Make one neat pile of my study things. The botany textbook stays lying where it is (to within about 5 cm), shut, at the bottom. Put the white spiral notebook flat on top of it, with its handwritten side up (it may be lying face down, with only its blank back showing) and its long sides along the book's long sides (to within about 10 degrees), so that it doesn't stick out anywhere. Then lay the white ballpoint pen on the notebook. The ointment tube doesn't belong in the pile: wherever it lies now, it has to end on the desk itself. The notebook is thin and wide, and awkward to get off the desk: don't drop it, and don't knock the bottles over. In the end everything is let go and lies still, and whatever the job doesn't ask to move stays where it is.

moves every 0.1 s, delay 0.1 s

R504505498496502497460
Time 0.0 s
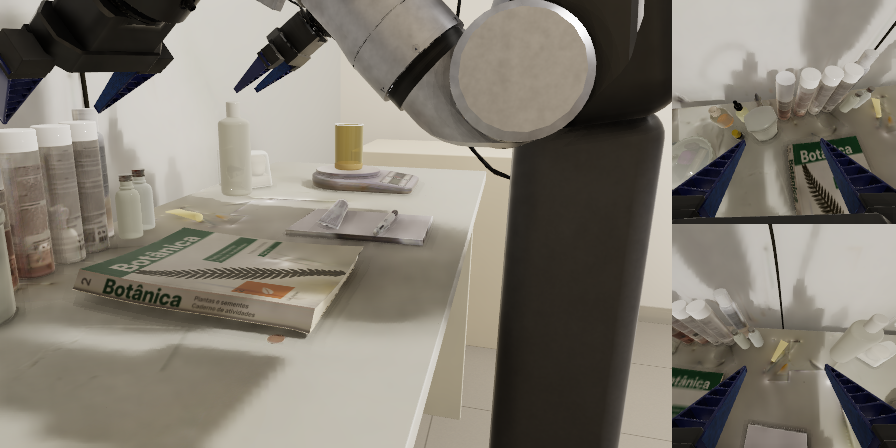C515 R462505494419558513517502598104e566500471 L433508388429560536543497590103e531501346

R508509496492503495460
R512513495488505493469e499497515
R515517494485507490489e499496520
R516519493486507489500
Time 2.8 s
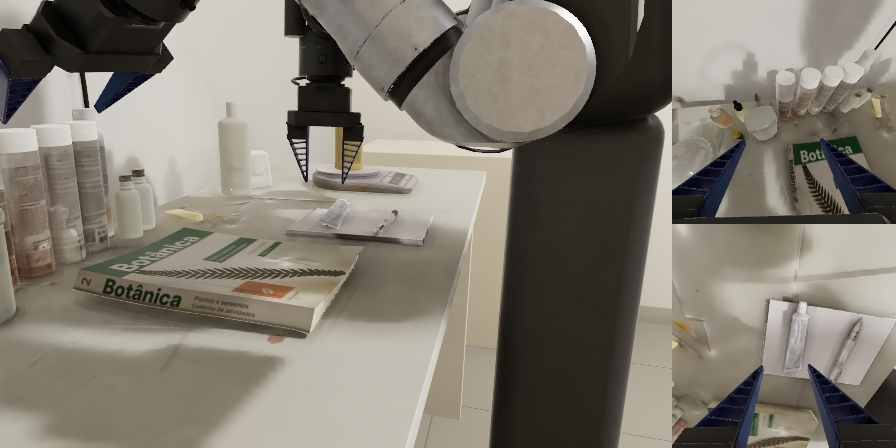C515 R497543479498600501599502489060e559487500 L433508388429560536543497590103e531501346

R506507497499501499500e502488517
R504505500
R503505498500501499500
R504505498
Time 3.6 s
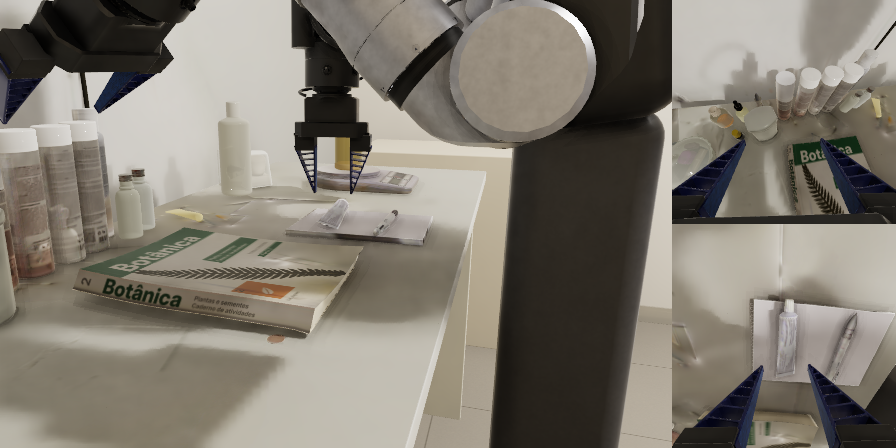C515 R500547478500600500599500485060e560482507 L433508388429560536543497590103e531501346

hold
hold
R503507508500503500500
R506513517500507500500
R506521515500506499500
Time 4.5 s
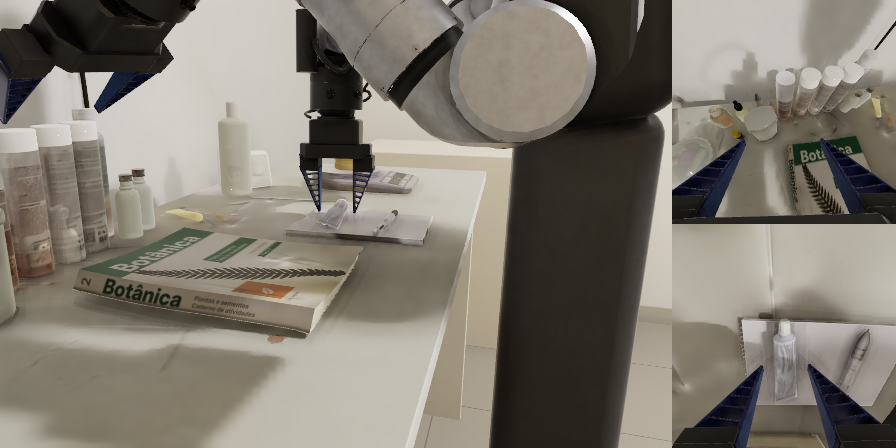C515 R502556482500600500598500479060e563481509 L433508388429560536543497590103e531501346

R500501500501500500460
R500501501501500500460
R500500500500500500472
R500500500500500500472
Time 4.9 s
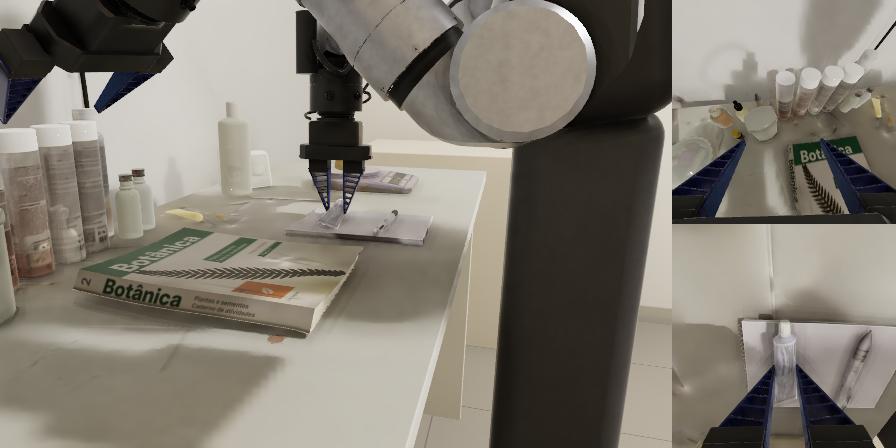C515 R502557482500600500598500479028e563481509 L433508388429560536543497590103e531501346

R500500500500500500472
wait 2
R500494500
R500488500
R499476501
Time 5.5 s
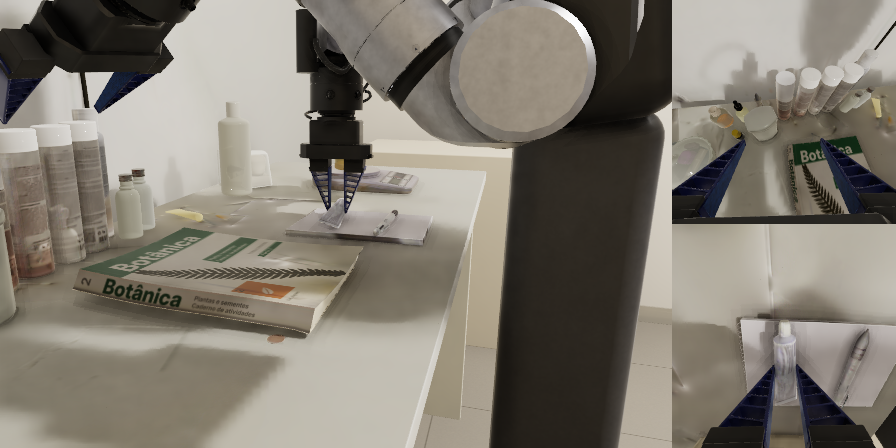C515 R502556482501600500598499479028e562480509 L433508388429560536543497590103e531501346

R499466501
R497477501e496486512
R497492501e497490508
hold
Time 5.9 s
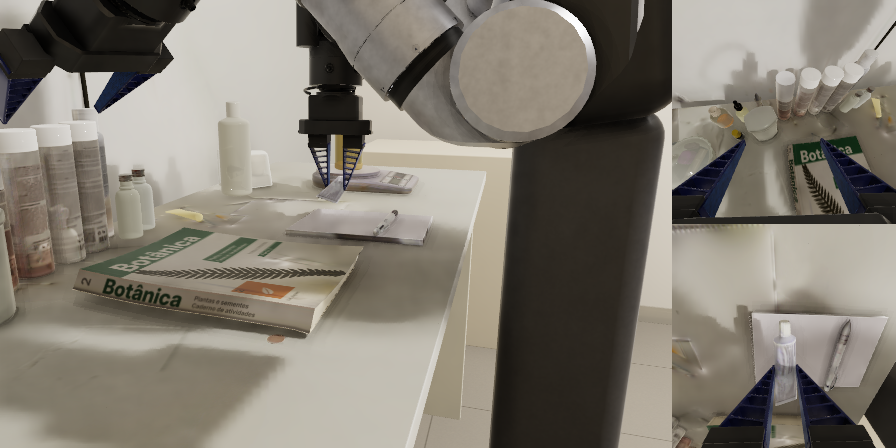C515 R502546482500600500598500478028e561477512 L433508388429560536543497590103e531501346

hold
hold
R494500510
R488500520
R483499530
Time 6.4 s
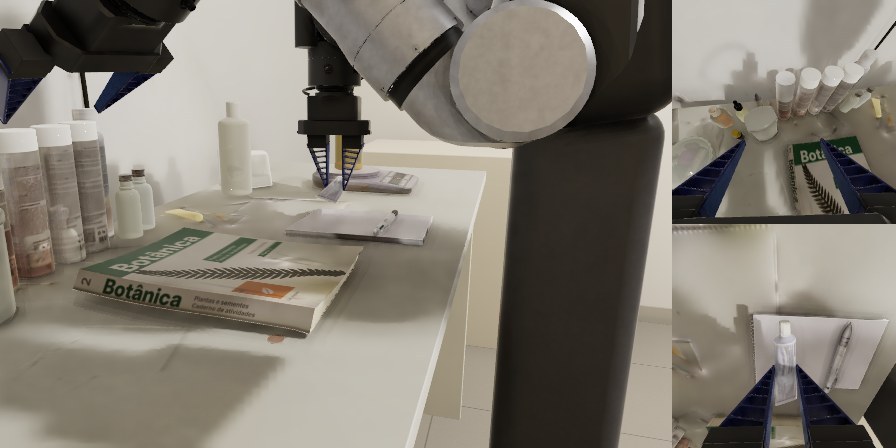C515 R501547484501600500598499479028e560475513 L433508388429560536543497590103e531501346

R481499532e490486509
R482499531e489486508
R483500531
R483501531
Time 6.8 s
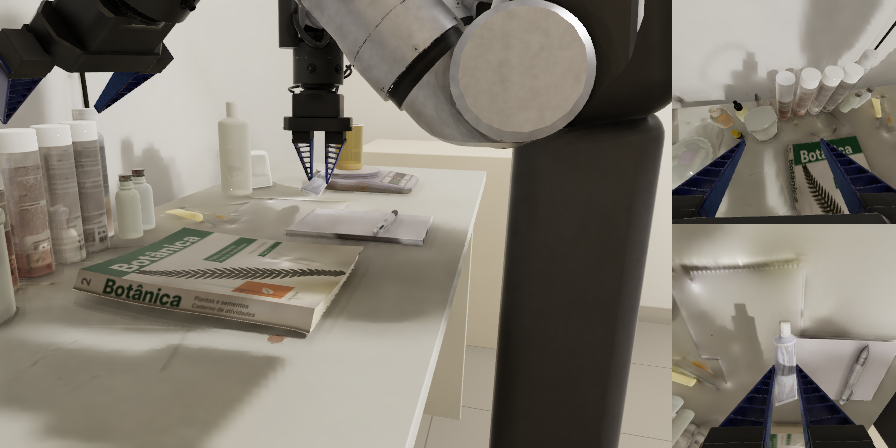C515 R493546496500600500598500479028e556471516 L433508388429560536543497590103e531501346

R483500530
R482504530
R483508528
R488507519
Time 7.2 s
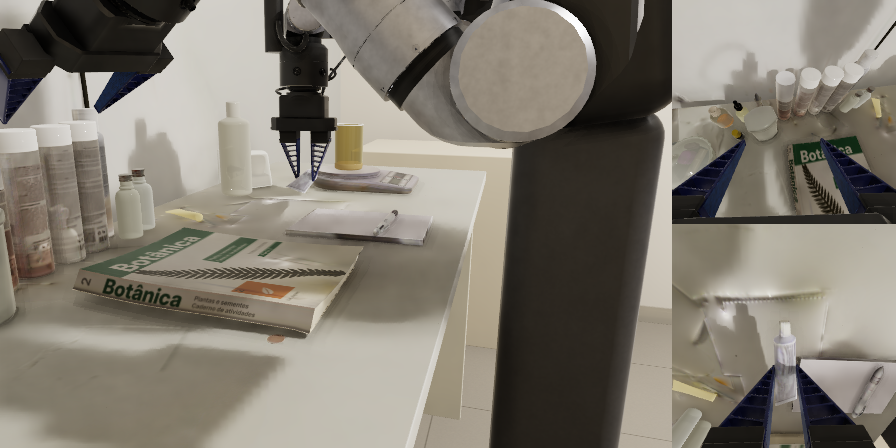C515 R486548508500600500598500480028e551469515 L433508388429560536543497590103e531501346

R493511512
R495515508
R497515507
R497511505
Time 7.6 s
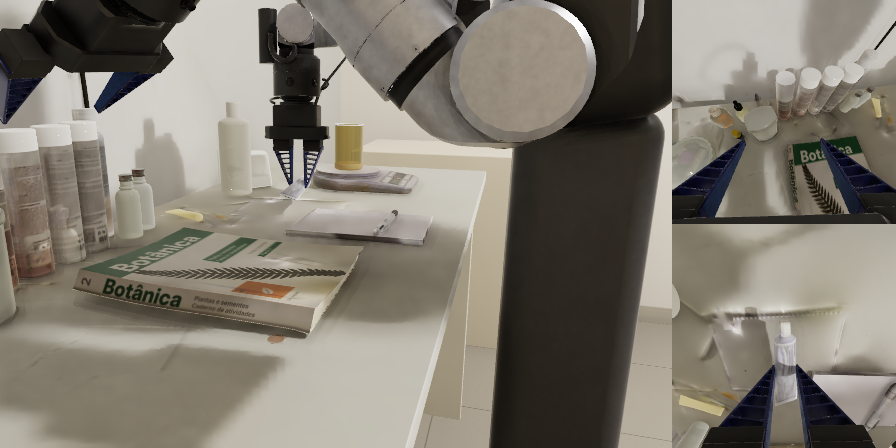C515 R483552513500600500598500479028e547469514 L433508388429560536543497590103e531501346

R498509504
R499508503
R499507502
R499506502
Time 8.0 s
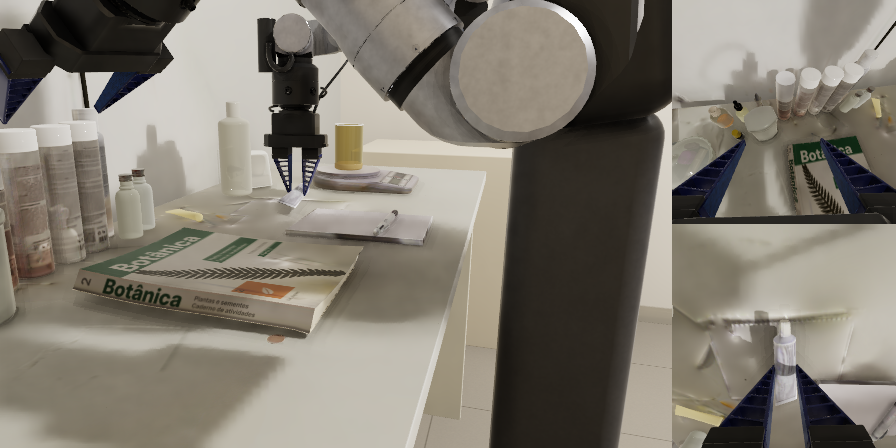C515 R483556514500600500598500479028e546470512 L433508388429560536543497590103e531501346

R499506502
R499506502
R499506502
R499504502
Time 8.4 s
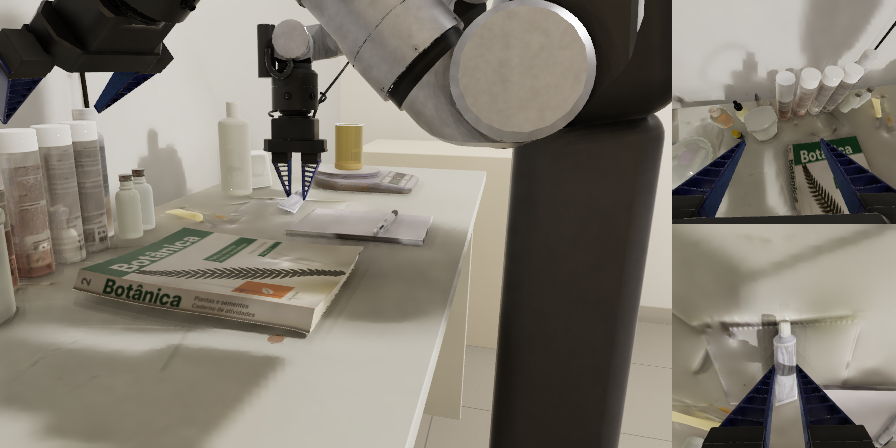C515 R482558515500600500598500479028e545471511 L433508388429560536543497590103e531501346

R500502501
hold
hold
R499500501500500500524
R499500501500500500524
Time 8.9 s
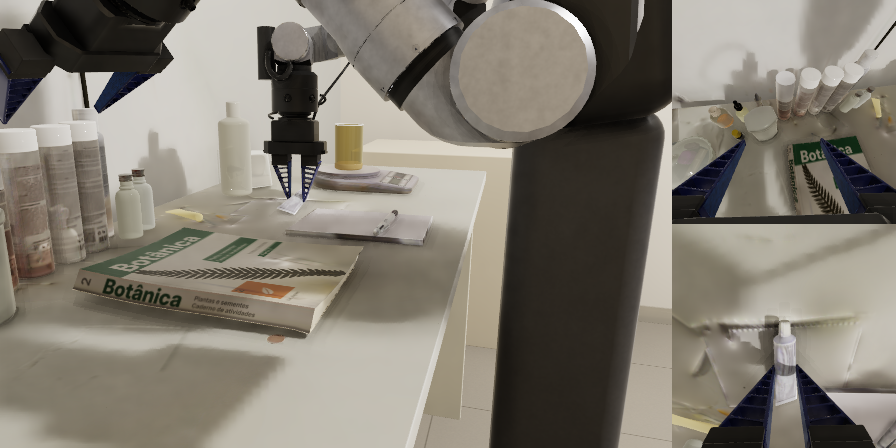C515 R482559515500600500598500478029e545471511 L433508388429560536543497590103e531501346

R500500500500500500521
hold
hold
hold
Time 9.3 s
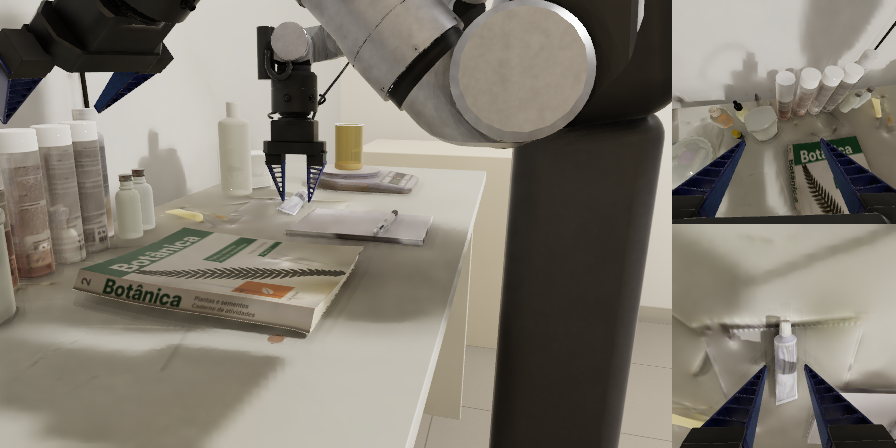C515 R482559515500600500598500479051e545471511 L433508388429560536543497590103e531501346

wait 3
R500485500
R500471500
R506460492500500501486
R514457482500501501486
R521474476500500501492
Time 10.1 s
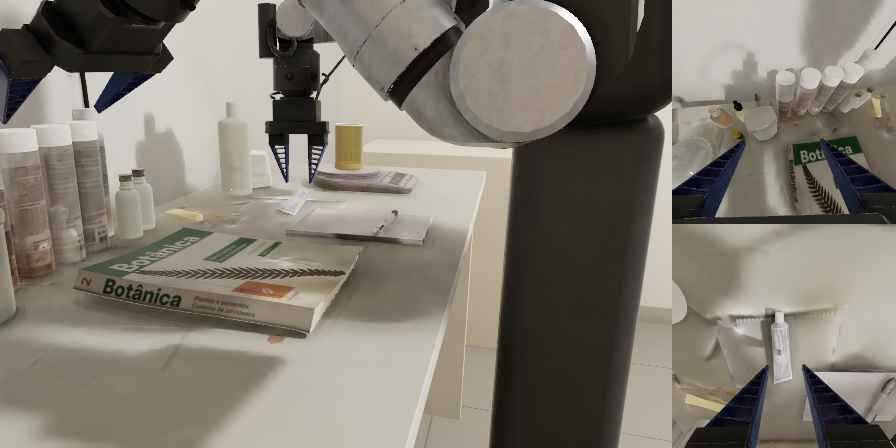C515 R485547513501600500597499477042e548468515 L433508388429560536543497590103e531501346

R522491474500500501500
R526500472500501500500
R516499483
R517499482
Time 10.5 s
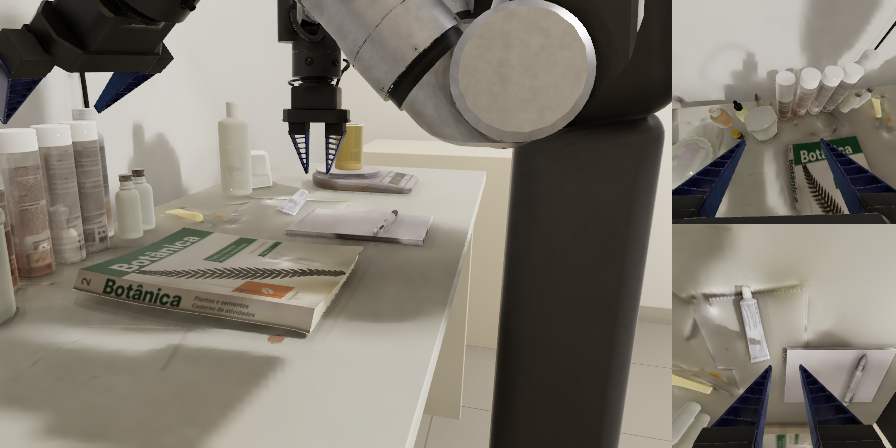C515 R494543502500600500597500476038e558468518 L433508388429560536543497590103e531501346

R520498479501502500500
R525499474
R517499482
R518500482500500500500e510496504
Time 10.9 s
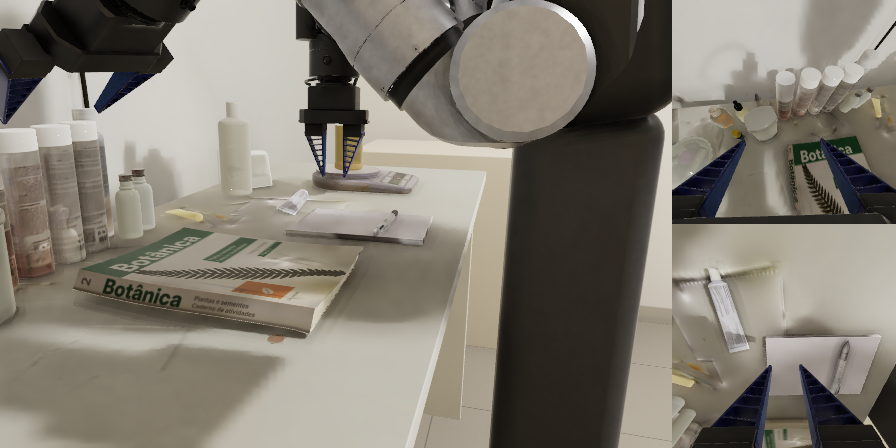C515 R502543493500600500596500474038e564469518 L433508388429560536543497590103e531501346

R521500478500502500500e512496504
R526500473
R517500481
R518501483501501500500
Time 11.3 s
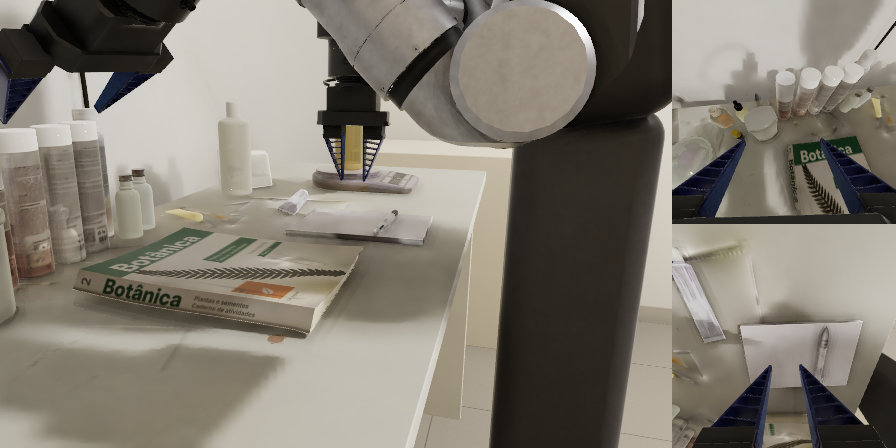C515 R510543485500600500596500472038e568469519 L433508388429560536543497590103e531501346

R519501481
R520502478
R515501483e503498501
R512501487499501500500e501496503
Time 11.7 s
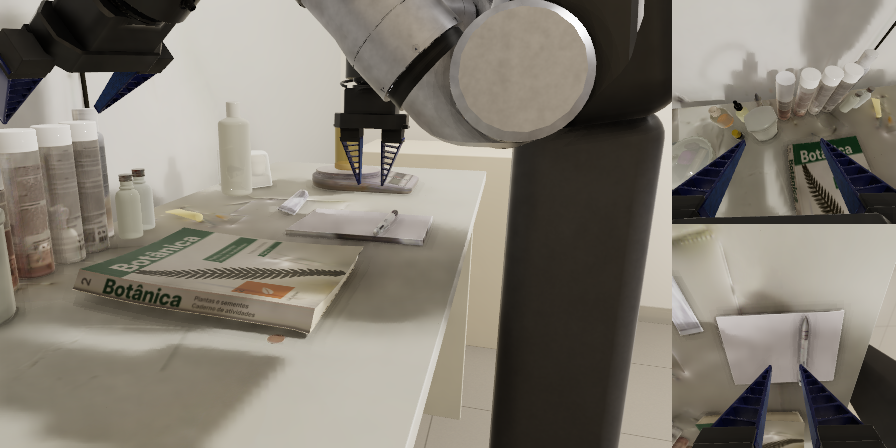C515 R517544477500600500595500470038e571471518 L433508388429560536543497590103e531501346

R508502492
R506505494
R505505494
R504504494
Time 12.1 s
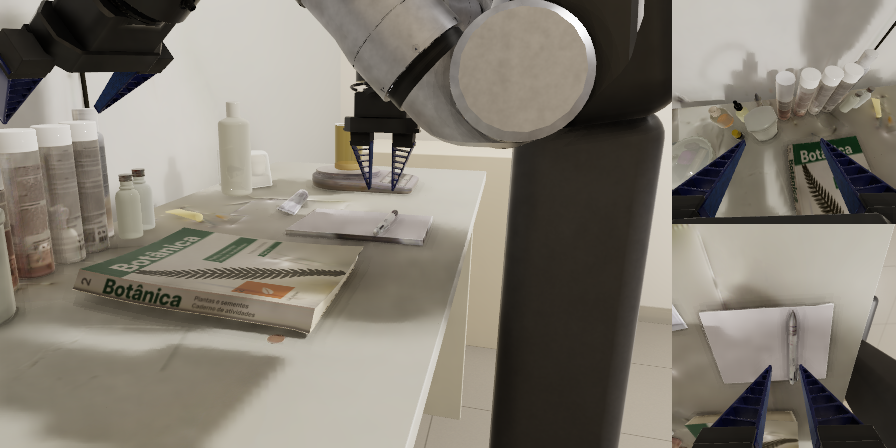C515 R520545474500600500595500469038e573470518 L433508388429560536543497590103e531501346

R503503495
R503503496e497498502
R503503496e496497502
R503503498
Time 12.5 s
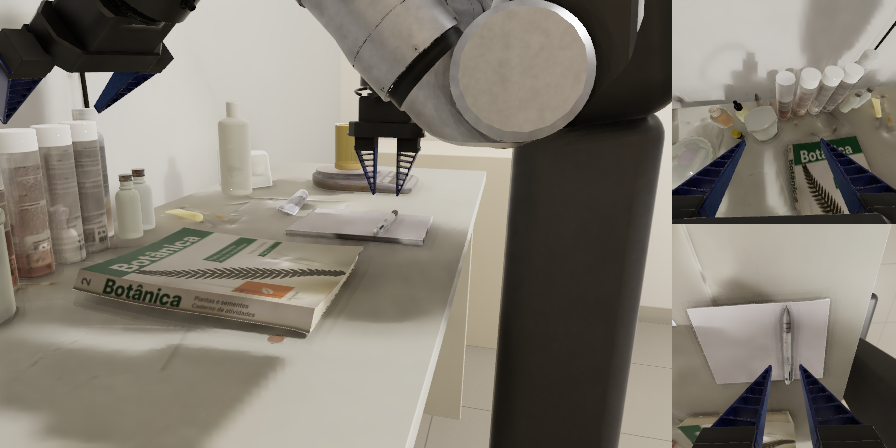C515 R522547472500600499595500469038e573471518 L433508388429560536543497590103e531501346

R501502498
hold
hold
hold
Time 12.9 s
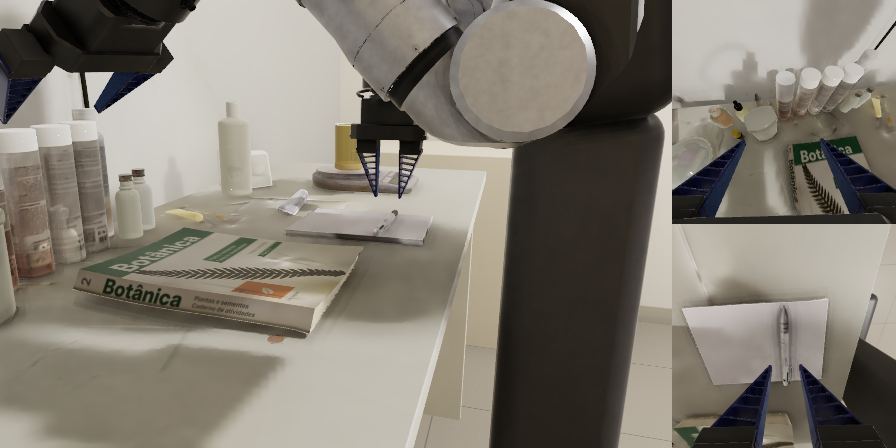C515 R523547471500600500595500469038e573470518 L433508388429560536543497590103e531501346

hold
R500502500
R500504500
R500506499
R500505500
R500505500
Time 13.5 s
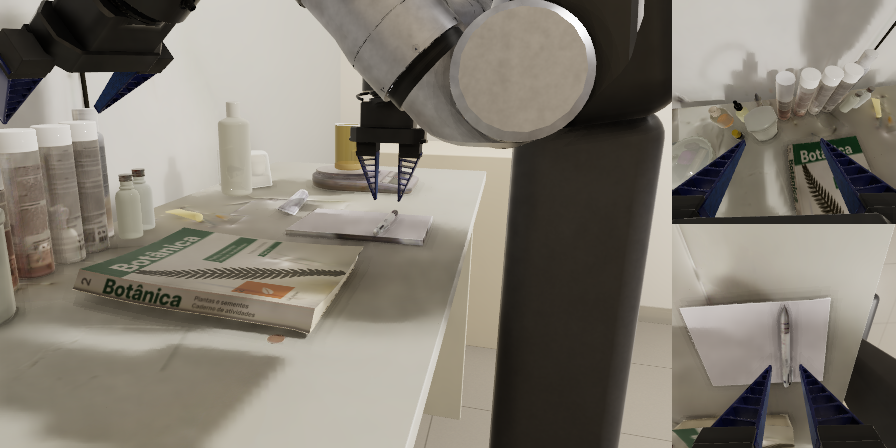C515 R523549471499600500595500469038e573471517 L433508388429560536543497590103e531501346

R500506500
R501507500
R501505501
R500504501
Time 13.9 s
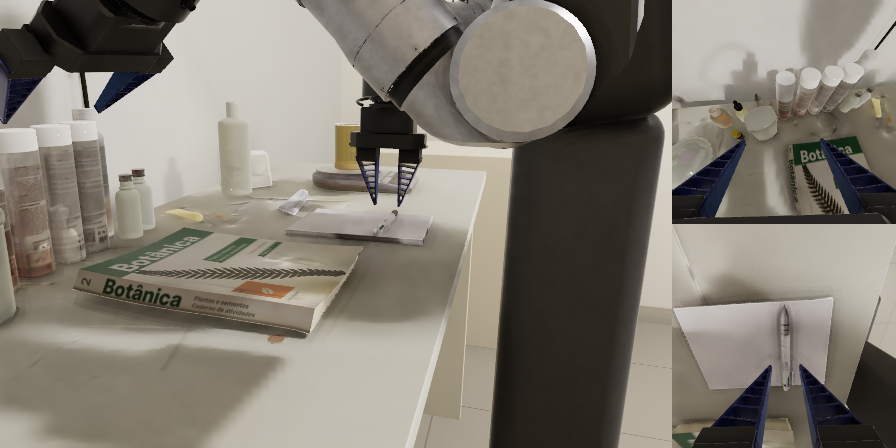C515 R523551471499600500595500469038e573472517 L433508388429560536543497590103e531501346

R500505500
R500507500
R501505500
R501505500
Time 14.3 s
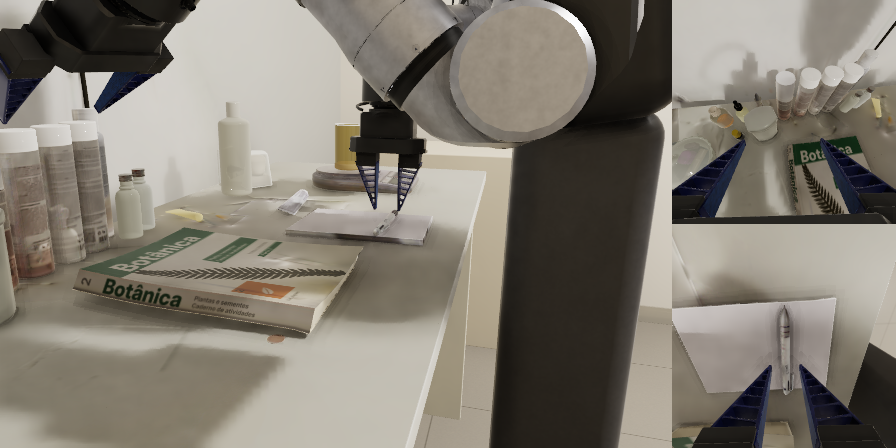C515 R522553471499600500595500469038e573473516 L433508388429560536543497590103e531501346

R500506500
R500507500
R500505501
R501504500
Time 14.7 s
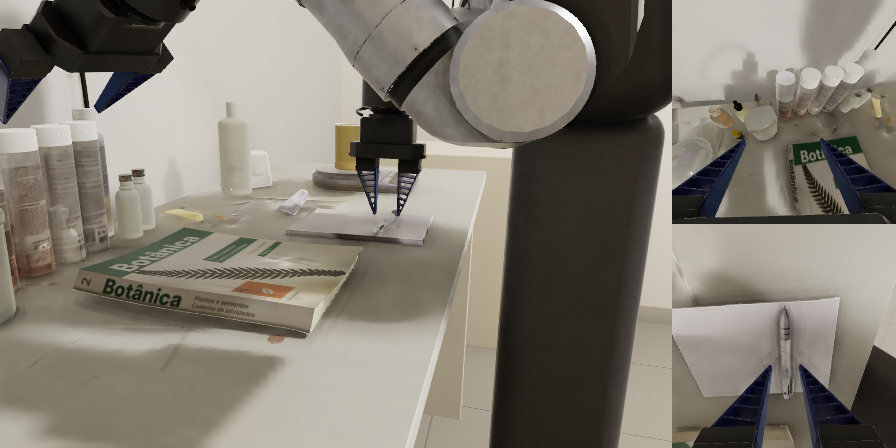C515 R522555471499600500595500469038e574473516 L433508388429560536543497590103e531501346

R500505500
R500507500
R500505501
R501504501
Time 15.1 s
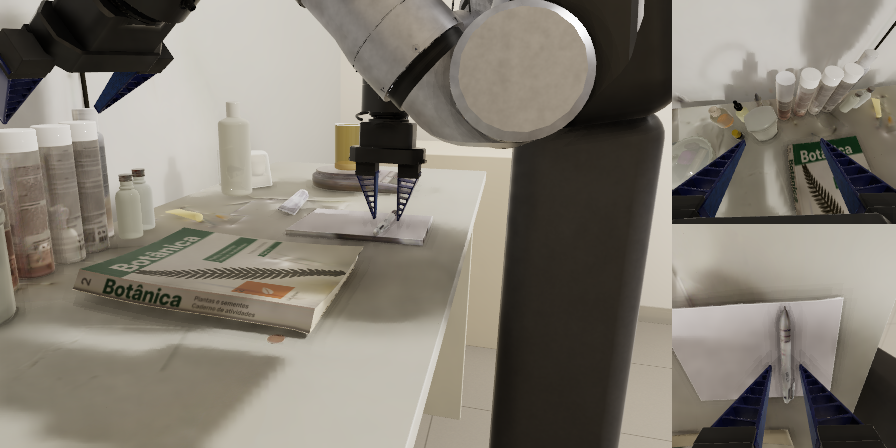C515 R522557471499600500595500469038e574474515 L433508388429560536543497590103e531501346

R501504500
R501504500
R500503500
R500503501
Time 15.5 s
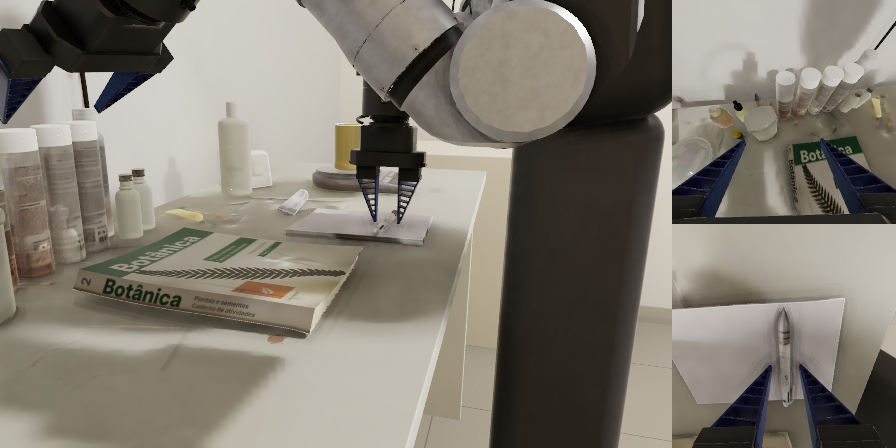C515 R523558471500600500595500469038e574475515 L433508388429560536543497590103e531501346

R500504501
R500504501
R500500500
hold
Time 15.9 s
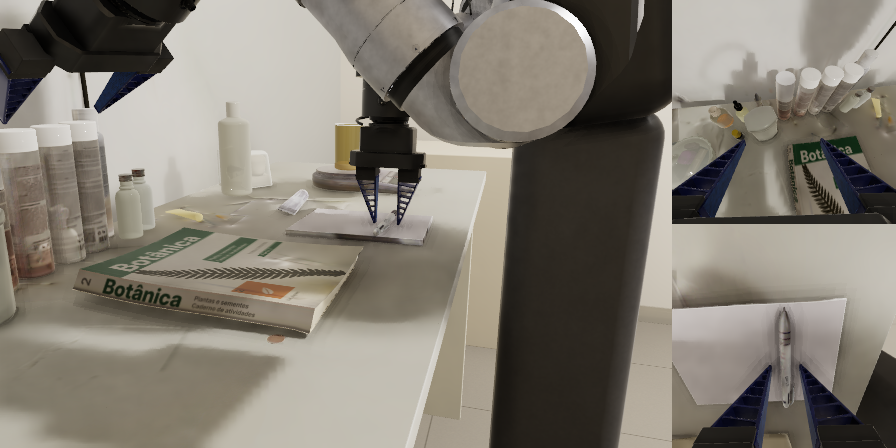C515 R522558471499600500595500470038e574475515 L433508388429560536543497590103e531501346

R500499500
hold
R500499500500500500462
R500497500500500500462
R500498501500500500476
R500500501500500500489
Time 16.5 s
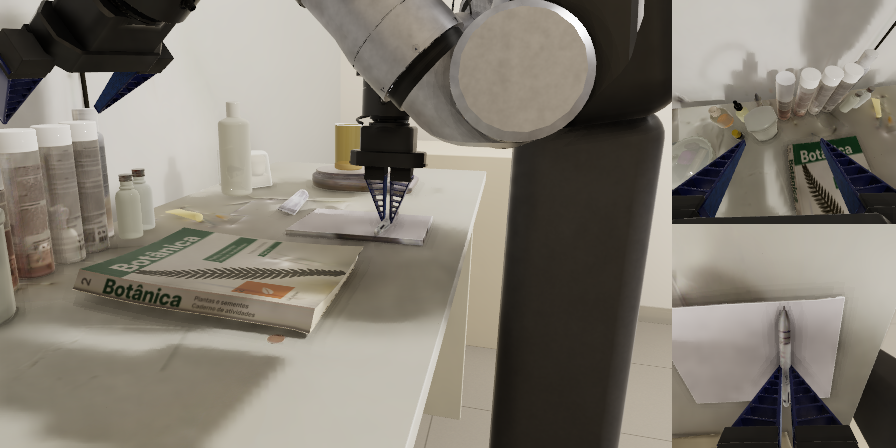C515 R523558470500600499595500470011e574475515 L433508388429560536543497590103e531501346

R500495502500500500489
R499490502500500500489
R499477502
R498466501
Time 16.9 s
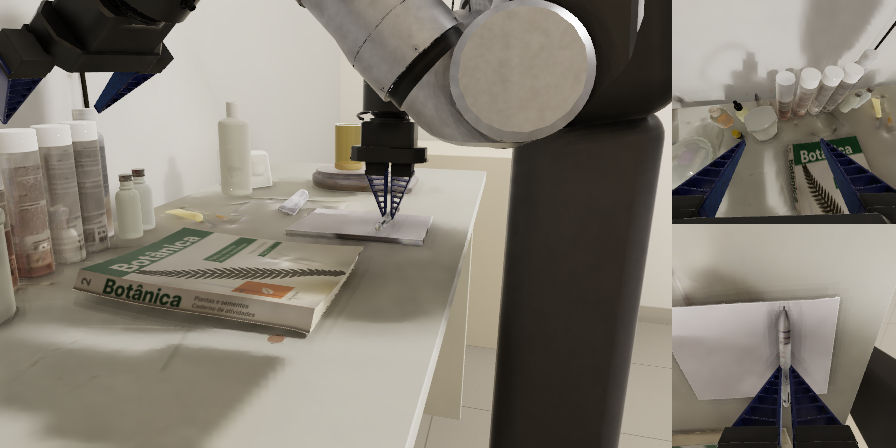C515 R523555470500600499595499470011e574474515 L433508388429560536543497590103e531501346

R497477501
R497492502
R500499502
hold
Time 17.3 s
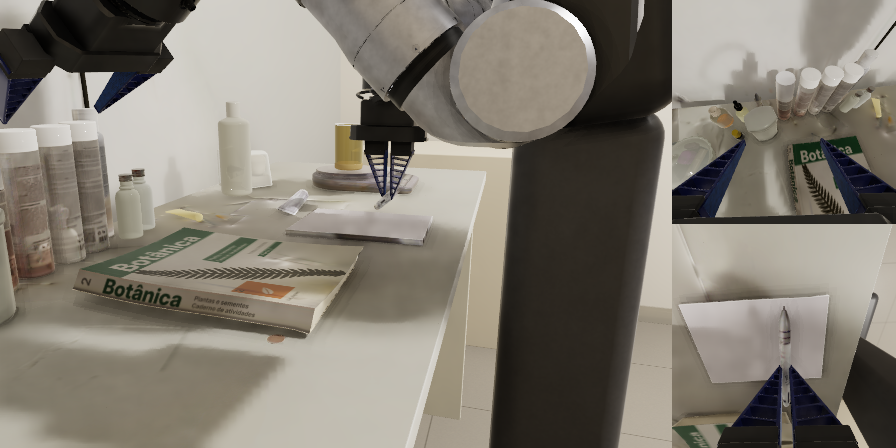C515 R523548470500600499595500470011e572471517 L433508388429560536543497590103e530501346

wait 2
R499500498500495500490 L507505502500500495460
R499500494500491500490 L514509504500500490460
R498500490499486500490 L520513507500500486460e482496489
R498501488498482501490 L524516508500499483467e478494486
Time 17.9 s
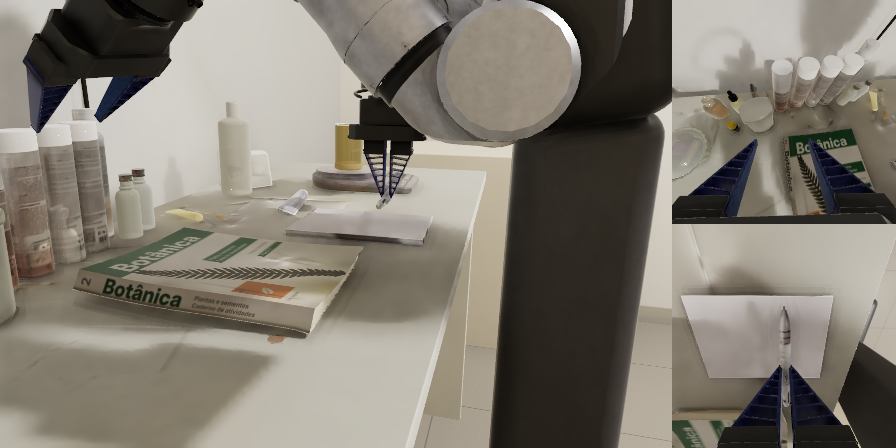C515 R522547469499600499598500479011e571471517 L437511389435567535542492591065e528501346

R497501488498482501490 L527518507497499482479
R498501487499482501490 L527517508497499482492
R497500487499481501490 L527517509496498482500e475492495
R497501487499481501490 L527518508495497482500e459478463
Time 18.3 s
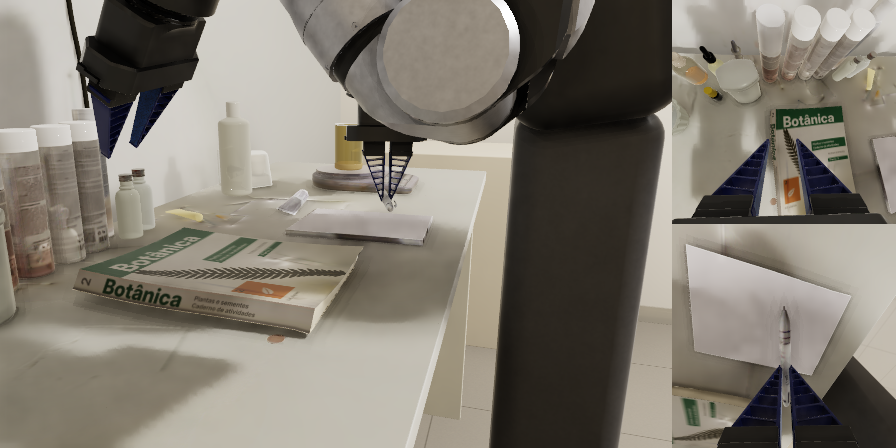C515 R521547464498600497600502505011e567472517 L448518392454583532536484592038e519498344

R497501487499482501490 L525518505492497483500
R498501487498481501490 L524518504490497484500
R498501487498481501490 L525517506490496485500e455466488
R497501487499482502490 L523517504489496485500
